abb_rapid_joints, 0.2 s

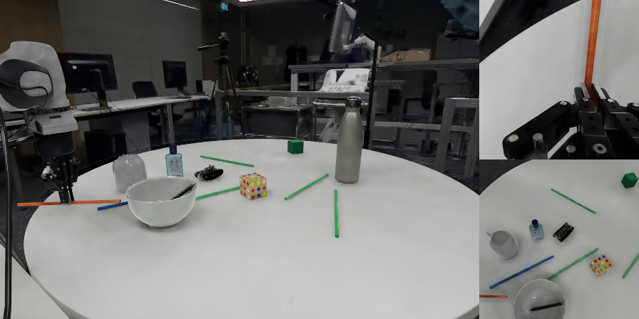R joints 50 1 -21 -167 -4 169 85, 298 163 47, 1 -2 -100, 79 61 0, 8. Camera 54 -564 326, 74 61 -28, 63 -78 -2
MoveAbsJ [49.5,1.4,-20.6,-166.8,-4.0,169.2,85.4], vmax, fine, tool0;
g_MoveTo 7.6;

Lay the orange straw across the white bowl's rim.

MoveAbsJ [46.5,-17.5,-26.5,-168.3,-15.8,152.7,74.5], vmax, fine, tool0;
g_MoveTo 7.8;
